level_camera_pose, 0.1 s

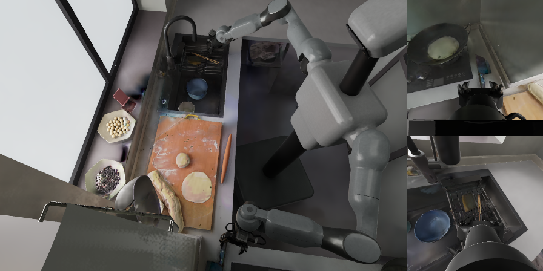R 33 1226 1259, -31 87 38, 48 -20 85, 23. L 122 1149 -46, -17 87 -47, -94 0 34, 81. Camera 1468, 0 90 43, 100 0 0
R508806565469587538548480585023 L531787238483587453406500534081

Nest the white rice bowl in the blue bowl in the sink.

R506804550468589534552486584024 L532784242480587454408500539089
